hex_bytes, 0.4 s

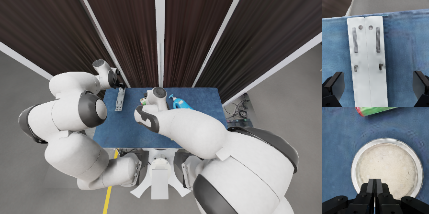R -110 742 278, -30 95 7, 95 29 15, 1. L -394 781 508, -3 100 9, 100 3 -8, 72. Camera 898, -1 93 38, 100 1 0

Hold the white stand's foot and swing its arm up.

89359B9A07DD92365CFFE83C7458367EA83E7AC268
